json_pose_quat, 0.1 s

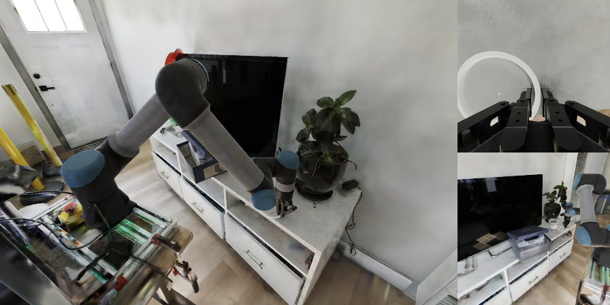R 549 399 535, 1 0 -100, 91 -40 0, 11. Camera 641 -186 1200, -43 73 -52, 88 48 -5
{"arm": {"position": [0.549, 0.399, 0.535], "rotation": [0.000, -0.838, -0.546, -0.004], "gripper": 0.011}}

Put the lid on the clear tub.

{"arm": {"position": [0.547, 0.398, 0.548], "rotation": [0.000, -0.838, -0.546, -0.003], "gripper": 0.000}}
